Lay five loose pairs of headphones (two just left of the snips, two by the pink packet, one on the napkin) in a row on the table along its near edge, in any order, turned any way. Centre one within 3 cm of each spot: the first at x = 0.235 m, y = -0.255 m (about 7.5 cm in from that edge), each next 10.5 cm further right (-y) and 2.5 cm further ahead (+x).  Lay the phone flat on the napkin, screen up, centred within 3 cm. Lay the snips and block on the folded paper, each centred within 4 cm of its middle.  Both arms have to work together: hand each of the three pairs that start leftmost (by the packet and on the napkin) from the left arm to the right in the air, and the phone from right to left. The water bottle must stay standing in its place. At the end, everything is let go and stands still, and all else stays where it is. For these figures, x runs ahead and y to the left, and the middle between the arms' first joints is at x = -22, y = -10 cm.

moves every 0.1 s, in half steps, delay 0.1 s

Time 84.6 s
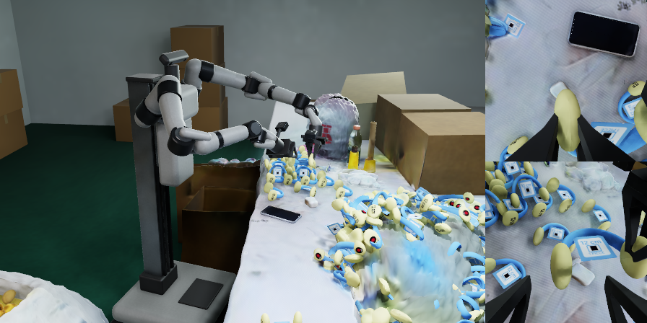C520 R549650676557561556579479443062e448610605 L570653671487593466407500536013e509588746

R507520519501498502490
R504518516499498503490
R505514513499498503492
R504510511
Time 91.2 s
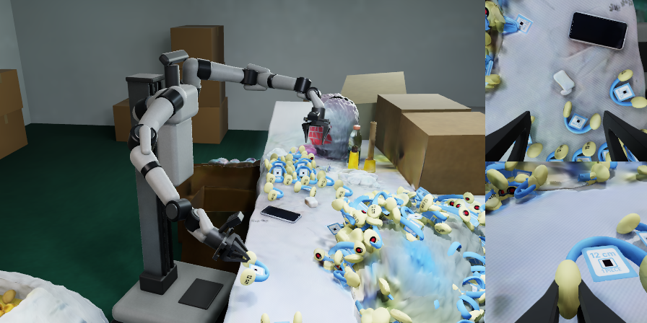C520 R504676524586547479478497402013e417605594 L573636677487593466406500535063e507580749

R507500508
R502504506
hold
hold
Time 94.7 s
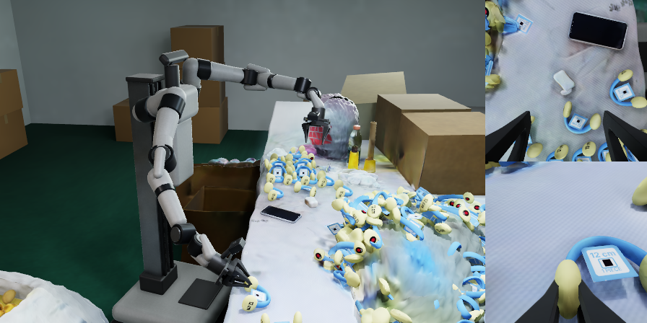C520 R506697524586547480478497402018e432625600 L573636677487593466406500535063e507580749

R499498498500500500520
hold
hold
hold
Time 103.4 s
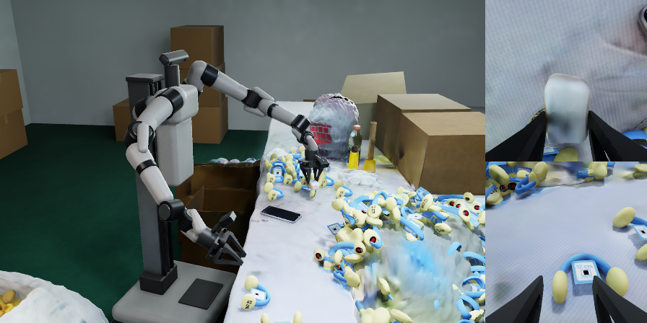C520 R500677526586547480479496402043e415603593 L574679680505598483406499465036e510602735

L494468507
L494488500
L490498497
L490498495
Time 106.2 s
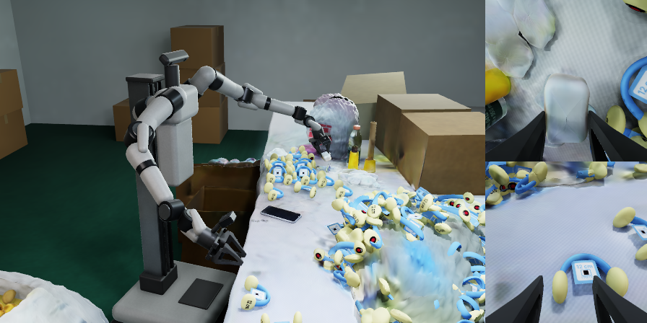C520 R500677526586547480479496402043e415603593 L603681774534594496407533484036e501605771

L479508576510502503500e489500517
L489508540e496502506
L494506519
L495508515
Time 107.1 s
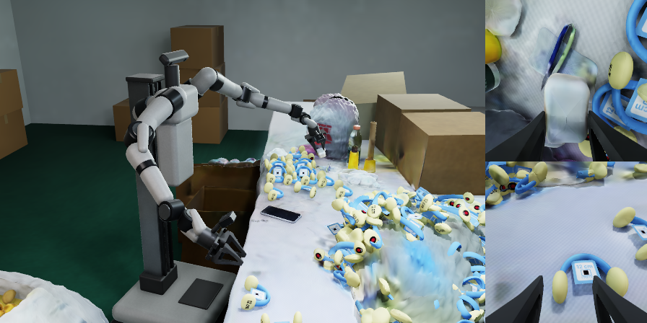C520 R500677526586547480479496402043e415603593 L600682786532595501406532488036e499605775

hold
hold
hold
L502510499501504497500
L503520501502510495500
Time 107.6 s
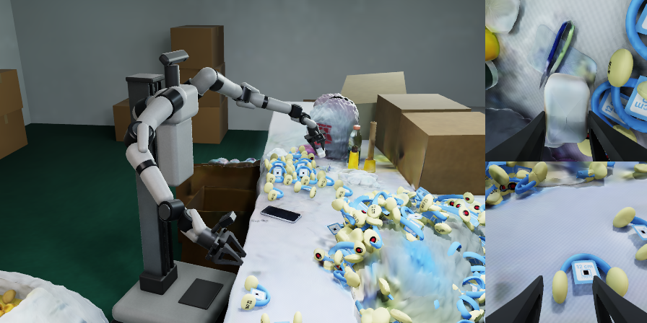C520 R500677526586547480479496402043e415603593 L600682787532595501406532488036e499605775

L501530504502508495500
L499534496499506496500
L501528491
L502516495
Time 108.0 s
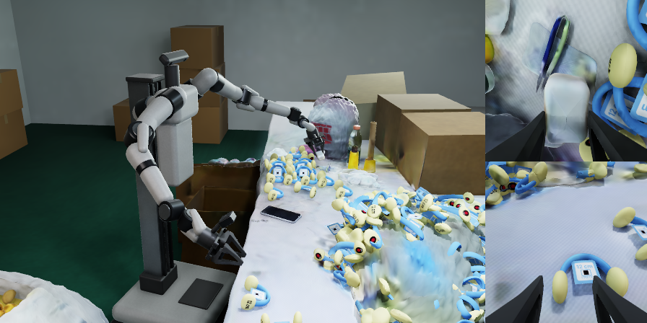C520 R500677526586547480479496402043e415603593 L600687788535594500406535493036e500608774

L502510495
L504510494
L503514497
L500516496
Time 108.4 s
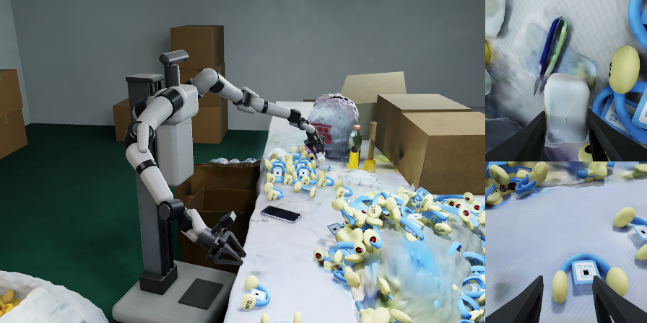C520 R500677526586547480479496402043e415603593 L600689788535594500407535493036e500610773

L500514494
L502510493
L503506497
L503504497
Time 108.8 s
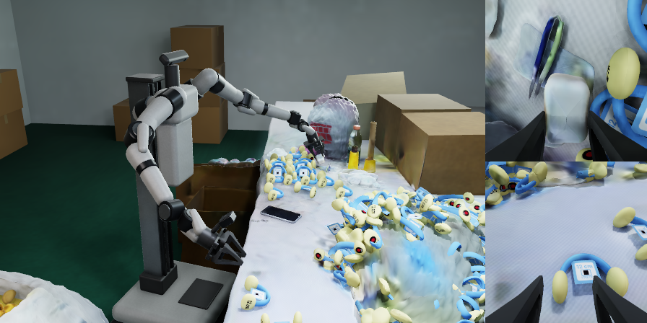C520 R500677526586547480479496402043e415603593 L600691788535594500407535493036e501611771

L502504495
L502502495
L500502496
hold
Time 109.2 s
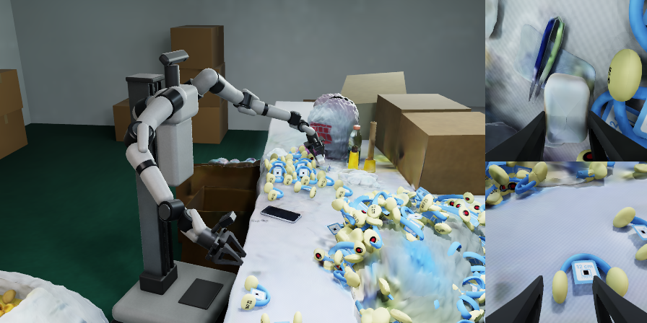C520 R500677526586547480479496402043e415603593 L600692788535594500407535493036e501612771

L501500497502502499519
L500500496502502499519
L501500497500500500512
hold
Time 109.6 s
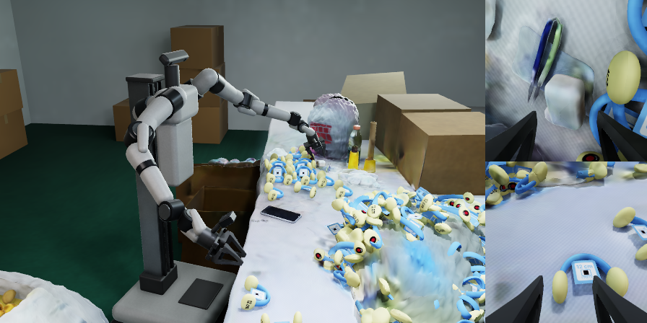C520 R500677526586547480479496402043e415603593 L600692788535594500407535494053e501612771

L503496497
hold
L498478501
L494456500
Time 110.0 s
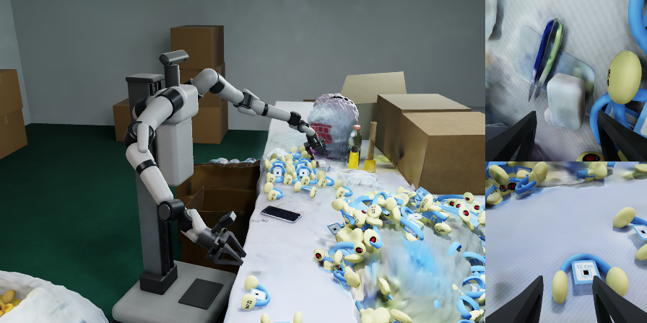C520 R500677526586547480479496402043e415603593 L600693788535594499406535493053e500611772

L495424504
L503394508
L501386508
L494394507
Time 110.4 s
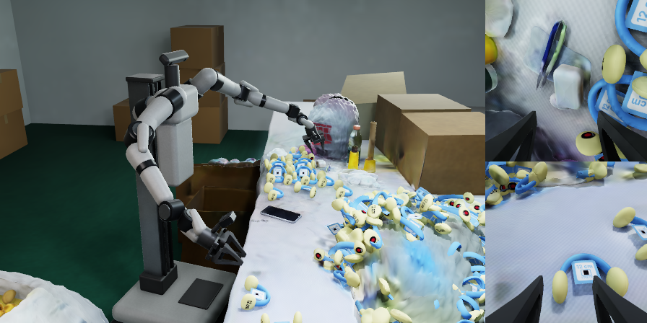C520 R500677526586547480479496402043e415603593 L598680787535594499406534493053e497602779

L492418503502502499495
L494436502502502499495
L495470498500500500493
L496492495
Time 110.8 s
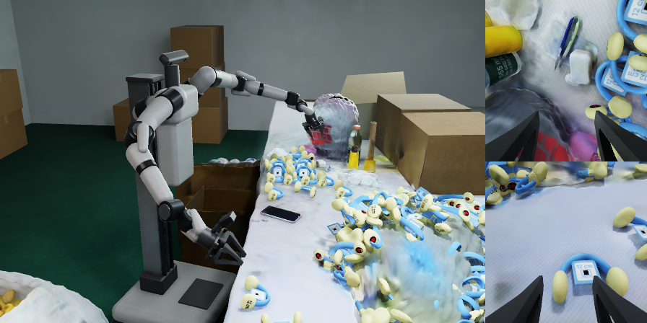C520 R500677526586547480479496402043e415603593 L597665789536593500407536493047e493592783

L497500492
L497500492
L498500494
L498500494
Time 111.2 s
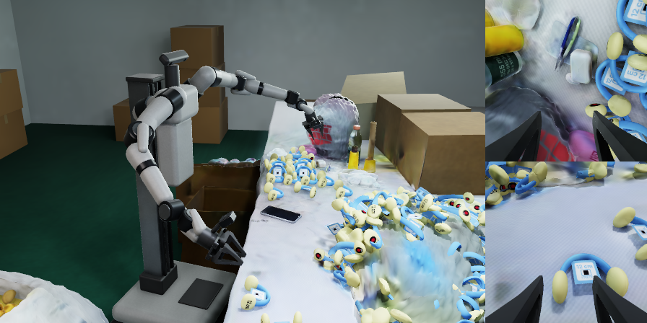C520 R500677526586547480479496402043e415603593 L597664789536593500407536493045e493592783

L499500496
hold
hold
hold
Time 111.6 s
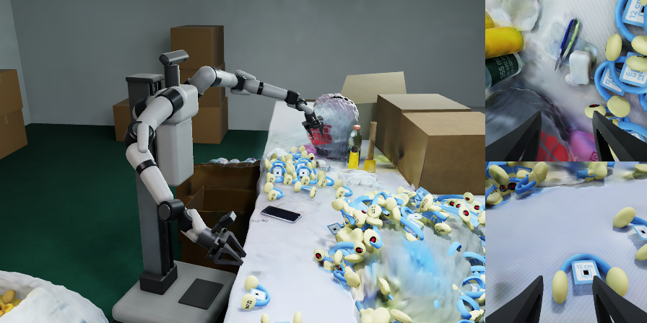C520 R500677526586547480479496402043e415603593 L597664788536593500407535493045e492591784

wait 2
L466532536507488512500e496502501
L386596617522462541500e488502509
L309630680536442561500e483504513
L320602659532448552500e483506513
L412536590517472522500e492502507
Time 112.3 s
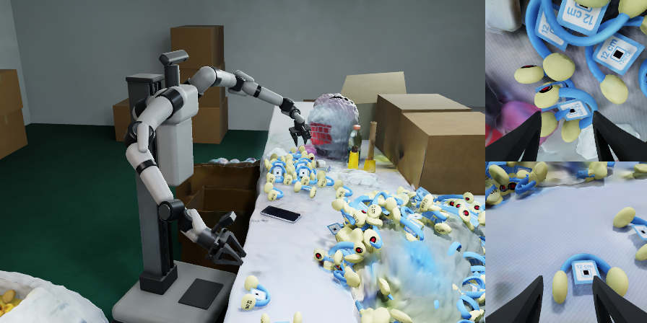C520 R500677526586547480479496402043e415603593 L572682808505598521404511473045e491592785

L487494528503492501500
L514484508
L506492511
L504494511
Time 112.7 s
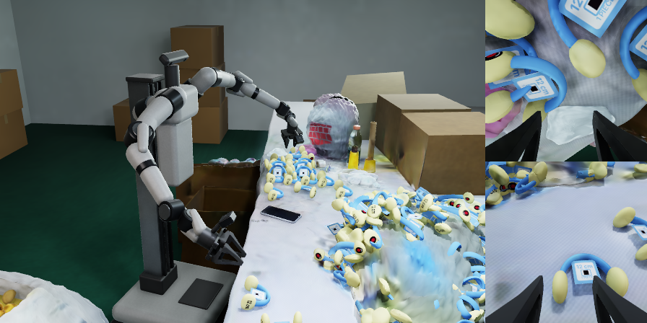C520 R500677526586547480479496402043e415603593 L565685815497597525406506467045e490592786

L504494511
L503496508
hold
hold
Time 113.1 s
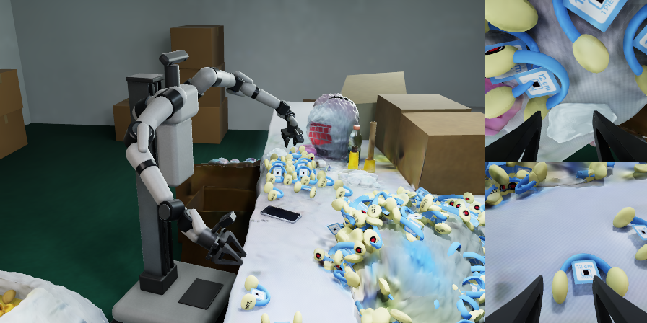C520 R500677526586547480479496402043e415603593 L565685816497597525406506466045e490592786

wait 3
L500518504504498499500
L502538510507496495500
L502546510507498495500
L492552503
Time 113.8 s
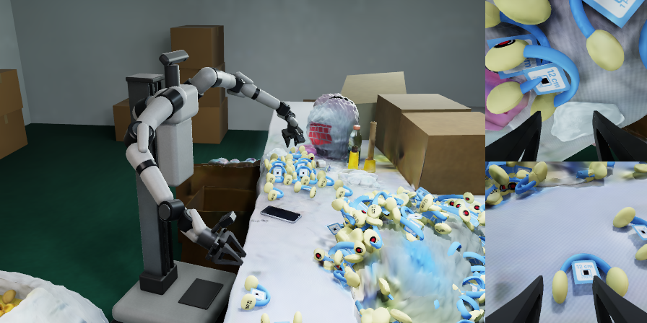C520 R500677526586547480479496402043e415603593 L566687818501596527407511464045e490594785

L494532502
L501522504
L503520503
L501522502
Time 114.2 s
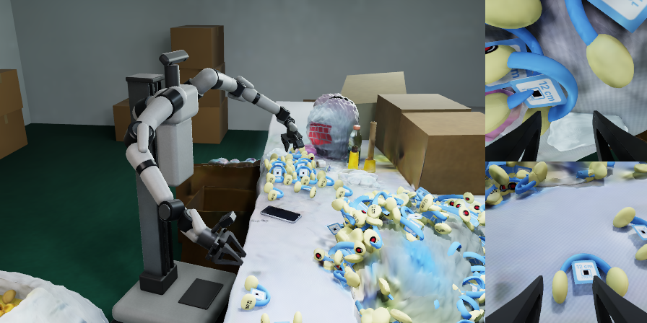C520 R500677526586547480479496402043e415603593 L566692820500596528407511464045e492598784

L496524500
L497520499
L500516500
L498516501
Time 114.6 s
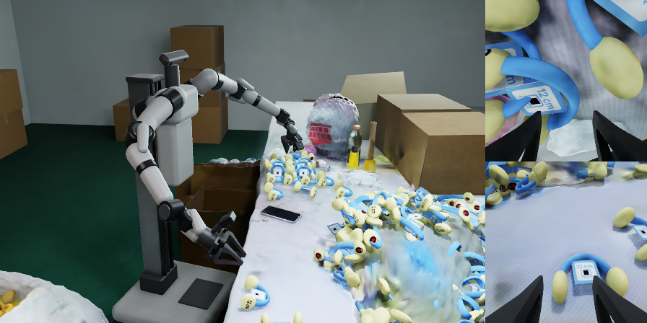C520 R500677526586547480479496402043e415603593 L566695820500596528407511464045e492600783

L498516501
L497514499501500502495
L499512498500500500495
L499510496500500500490
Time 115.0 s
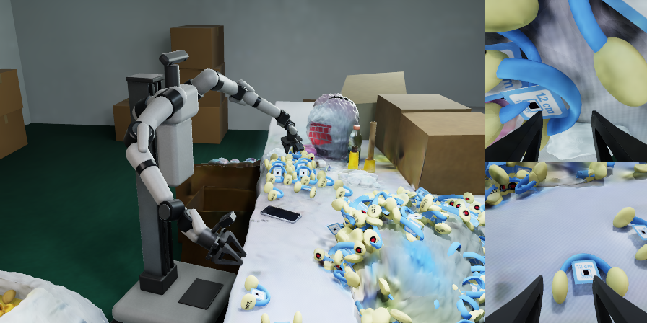C520 R500677526586547480479496402043e415603593 L566697821500596528407511464041e493602782

L497508499500500500490
L499506498500500500492
L499506498
L499506496
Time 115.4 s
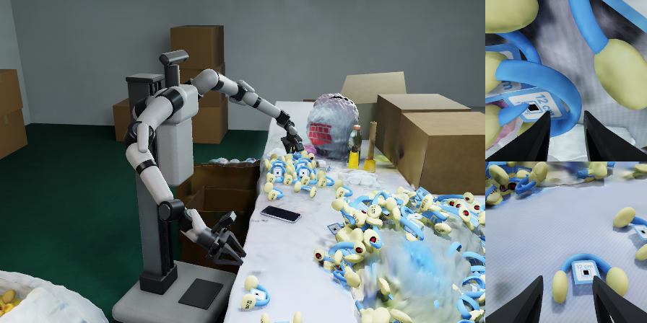C520 R500677526586547480479496402043e415603593 L566697821500596528407511464028e493602782

L497506497
L499504496
L499502496
L499502496
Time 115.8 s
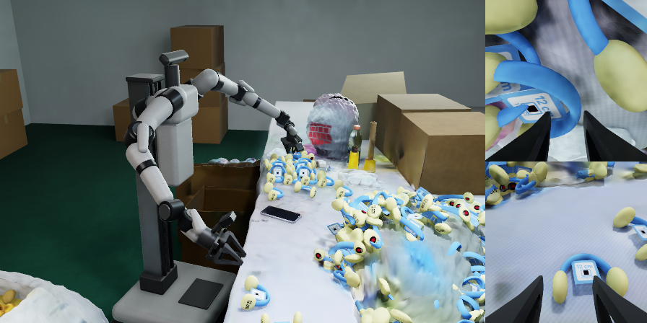C520 R500677526586547480479496402043e415603593 L566698821500596529407511464028e493603782

L500502496
hold
L499500498500500500495
L499500498500500500495
L499500503501500502494
L499500503501500502494
L501502497500500500494
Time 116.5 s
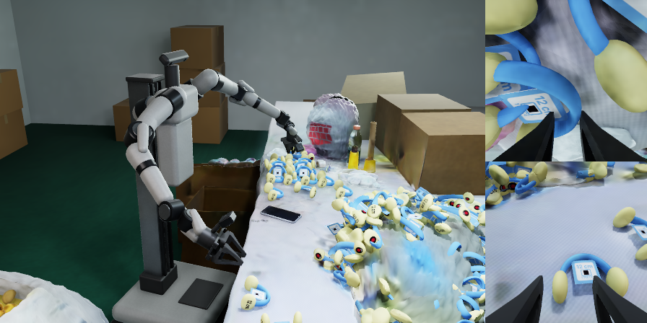C520 R500677526586547480479496402043e415603593 L566698821500596529407511464020e493603782

L500500500500500500494
L500498500500500500494
L499498503500500500495
L501498502500500500495
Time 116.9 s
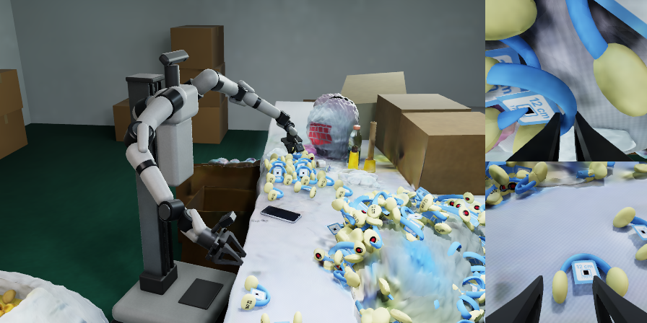C520 R500677526586547480479496402043e415603593 L566698821500596529407511464011e493603782

L500500500500500500495
L499500498500500500495
hold
hold
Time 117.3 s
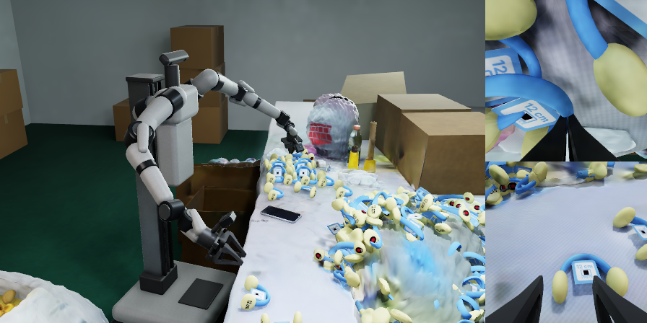C520 R500677526586547480479496402043e415603593 L566698821500596529407511464001e493603782

hold
L502480495500500500507
L505458490
L507428489
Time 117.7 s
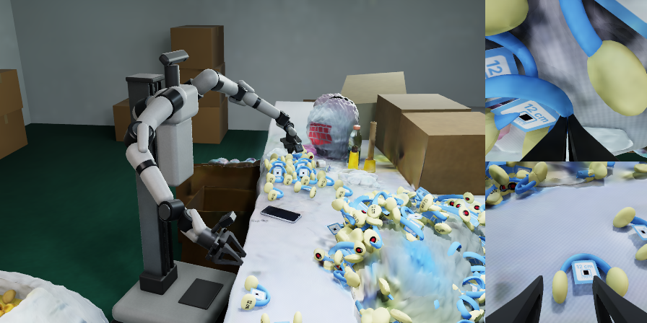C520 R500677526586547480479496402043e415603593 L564698820499596529407510464001e492601783

L515400494
L510388505
L505388507
L501390504
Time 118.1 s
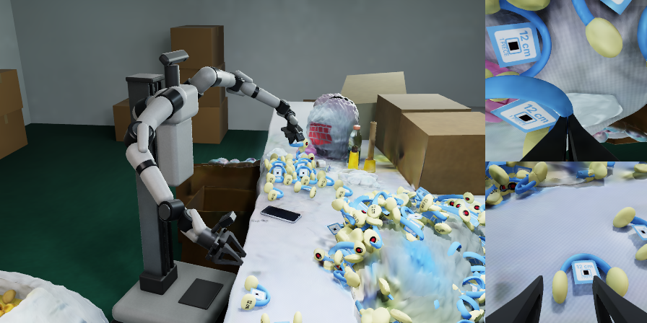C520 R500677526586547480479496402043e415603593 L566680820499596529407510464001e489590786

L501392504
L501412504
L501432502
L499468496
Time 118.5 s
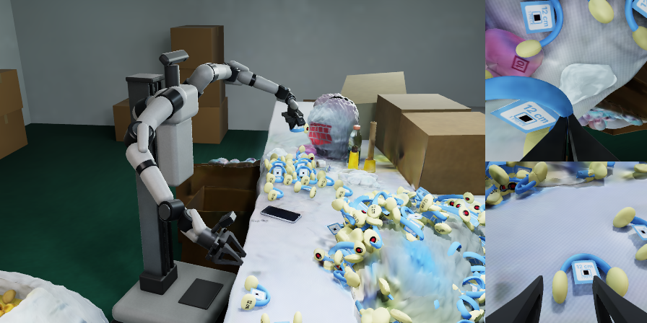C520 R500677526586547480479496402043e415603593 L566661821500596528408511463001e484580788

L500490494
L500500496
L500500496
L500498496
L502500495
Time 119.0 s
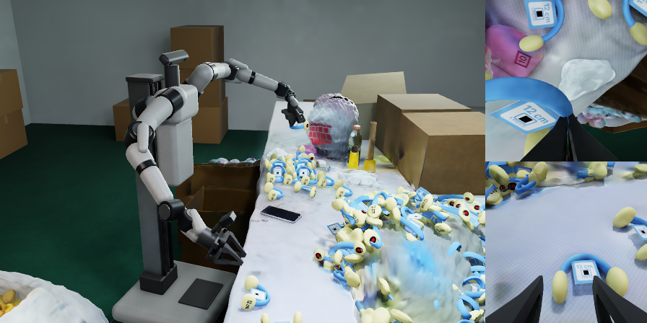C520 R500677526586547480479496402043e415603593 L566659821500596528408511463001e483578788

hold
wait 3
L505498496502504499500e500500500
L517494489503512497500e502500499
L537490473506526493500e501500497
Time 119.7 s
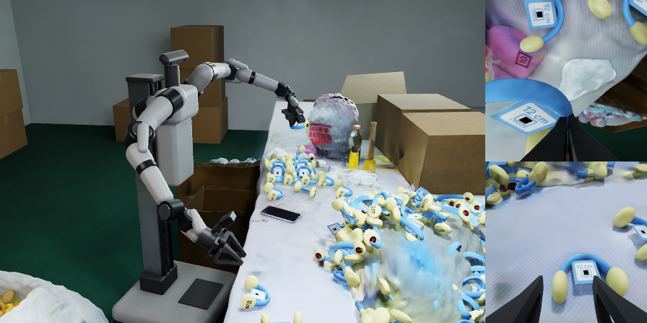C520 R500677526586547480479496402043e415603593 L566659821500596529407511465001e483578788

L559484457510540488500e503500497
L576476435513552482500e505498496
L589470412514564480500e506498493
L589468384514574480500e508500493
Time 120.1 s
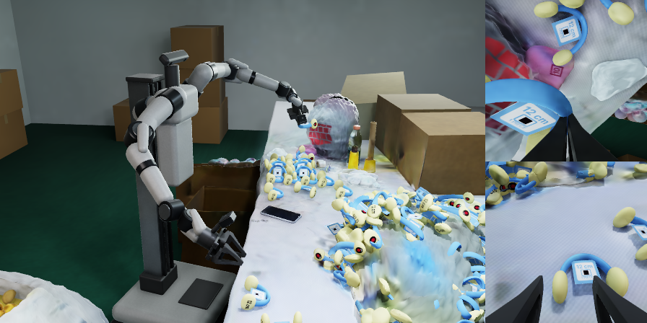C520 R500677526586547480479496402043e415603593 L578654813518592535402521495001e483578788

L586466357516582479500e510500492
L575462334516588479500e509498490
L558460312514594480500e509498490
L535462295513598482500e509496490
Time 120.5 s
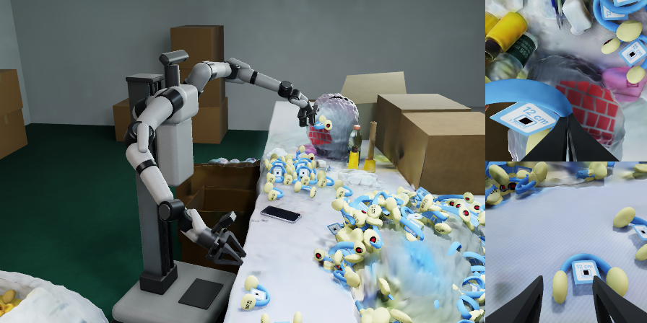C520 R500677526586547480479496402043e415603593 L594647785549583526421530553000e485577787

L505466289513600484500e510496488
L475470289515602488500e508494488
L445478301516600492500e508496488
L422486320518596497500e510496488
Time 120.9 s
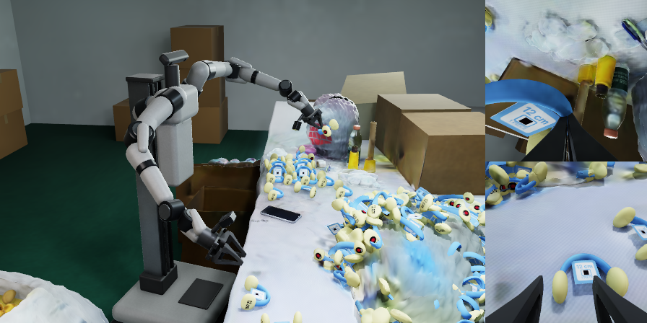C520 R500677526586547480479496402043e415603593 L593641745564577493479526594000e486577785

L404496346522594502500e510494488
L396502374525586504500e510494488
L392506404527578505500e508494488
L393508431529572509500e508494488
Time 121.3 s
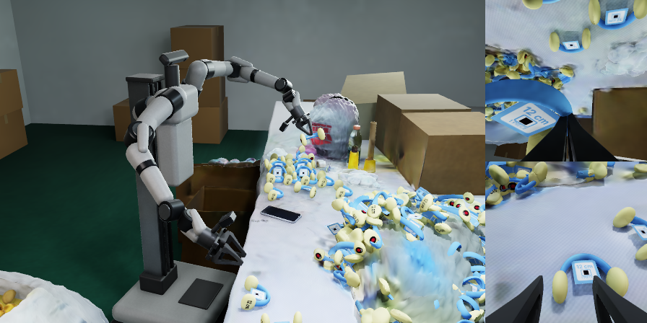C520 R500677526586547480479496402043e415603593 L575641717549581469541509591000e488575783

L402508455531562508500e508492488
L414504474531552508500e507492489
L424500485531544508500e507494489
L441496496527536505500e505494492
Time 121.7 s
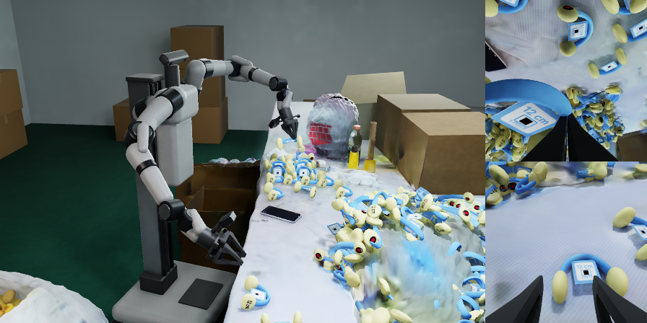C520 R500677526586547480479496402043e415603593 L556642710532591472574495567000e489574781

L453496500523530504500e504496492
L463496503518522504500e504496494
L471498502514514503500e502498495
L480498499508508504500e502498495
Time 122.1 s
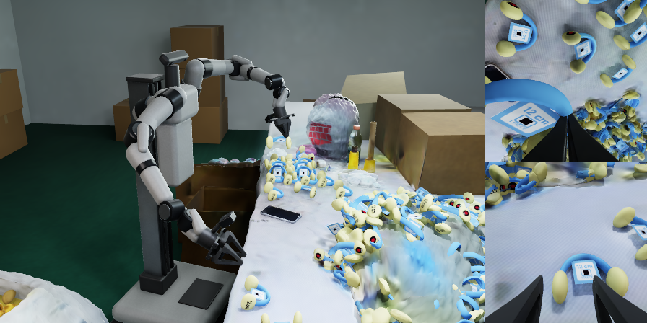C520 R500677526586547480479496402043e415603593 L548641711526595482585487551000e490573779

L489500498503504503500e503500497
L492500496
L494500496
L496500495
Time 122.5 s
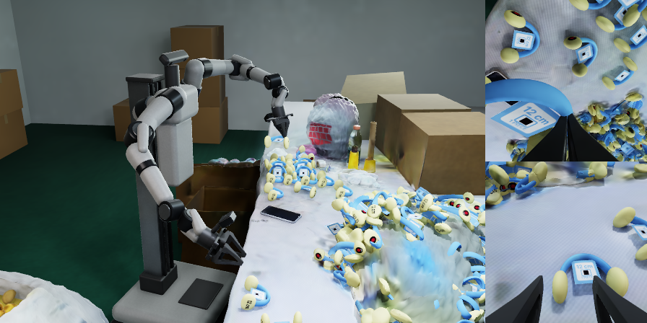C520 R500677526586547480479496402043e415603593 L547641712525596484586486549000e490573779

L495502493
L496500495
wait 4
R503500501e500500500
R510498509498496501500e502500499
R518498519496492501500e504498500
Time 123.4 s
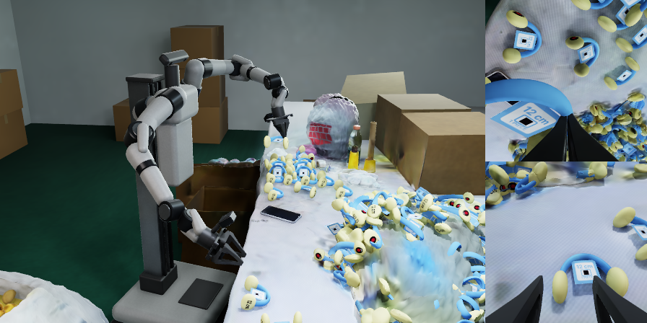C520 R500677526586547480479496402043e415603593 L546641711524596484587486548000e490573779

R528496528494488502500e504498500
R542492538492484501500e509498501
R552490549489480500500e511498500
R558486558487476500500e511496500
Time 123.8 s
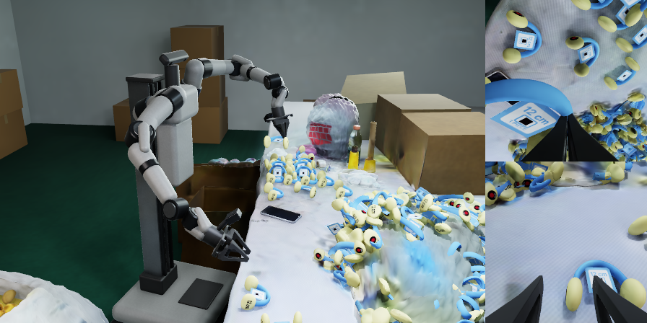C520 R505677532586548486489492401043e416603593 L546641711524596484587486548000e490573779

R561484567485474501500e513496501
R566480576483470500500e515494501
R570476585480466499500e518494502
R573472592478464498500e518494502
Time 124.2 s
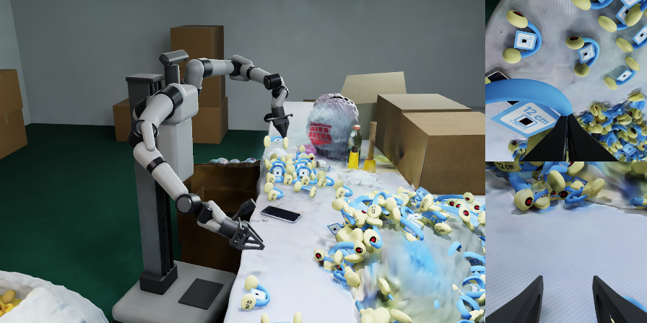C520 R516675546587549498509481402043e418602594 L546641711524596484587486548000e490573779

R573468599475462496500e520492503
R573464605473458495500e522492502
R571460612469456492500e523490504
R570454619469454490500e525488504
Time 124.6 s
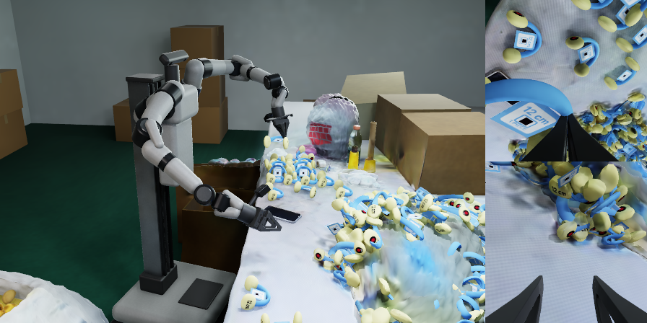C520 R529670566585550514535464414043e422600594 L546641711524596484587486548000e490573779

R564452628466452489500e525486505
R559448630463452486500e525484505
R552446634462450484500e525482505
R544446637461448482500e528482507
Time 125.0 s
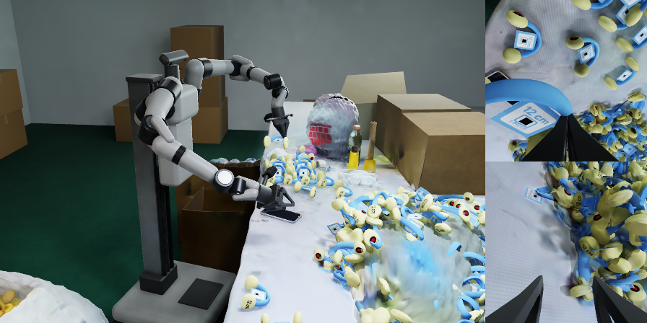C520 R541662591581551530557442442043e427597595 L546641711524596484587486548000e490573779

R536444638461448480500e529480509
R529444636458446479500e529478509
R520446635457446476500e528476511
R513448634458446473500e528476511
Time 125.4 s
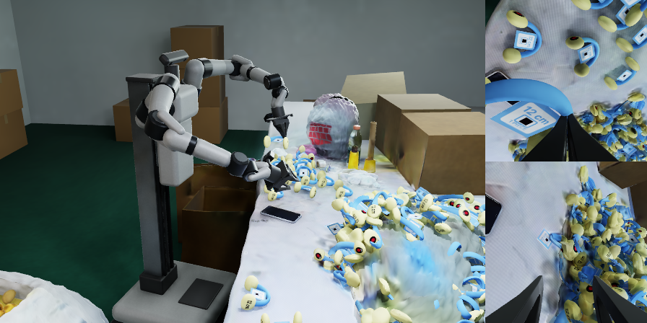C520 R547653618573552544563424486043e432593597 L546641711524596484587486548000e490573779

R503452633458446473500e528474511
R497452629455446472500e526472514
R489454626457446471500e525472514
R484458617457446471500e525470514
